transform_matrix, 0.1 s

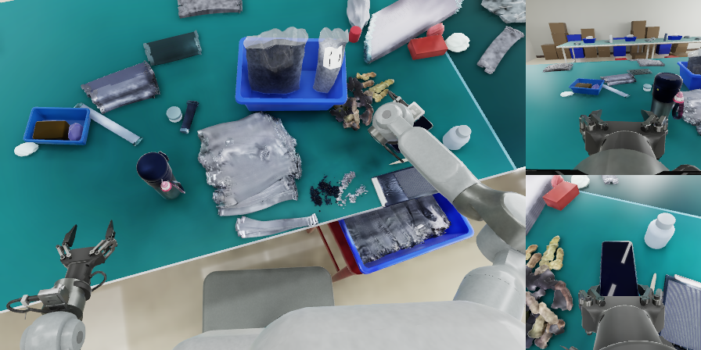R 626 -457 31, 30 -43 -85, -82 -57 0, 81. L 338 439 190, 90 8 -42, 9 -100 0, 89. Camera 116 24 1035, 37 -2 -93, -5 -100 0
right matrix: 0.481 -0.823 0.303 0.626 -0.701 -0.568 -0.431 -0.457 0.527 -0.005 -0.850 0.031; gripper: 0.081
left matrix: 0.421 0.085 0.903 0.338 0.034 -0.996 0.078 0.439 0.906 -0.002 -0.423 0.190; gripper: 0.089

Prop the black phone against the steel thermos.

right matrix: 0.479 -0.824 0.304 0.627 -0.702 -0.567 -0.431 -0.457 0.527 -0.007 -0.850 0.034; gripper: 0.040
left matrix: 0.421 0.085 0.903 0.338 0.033 -0.996 0.078 0.439 0.906 -0.003 -0.423 0.190
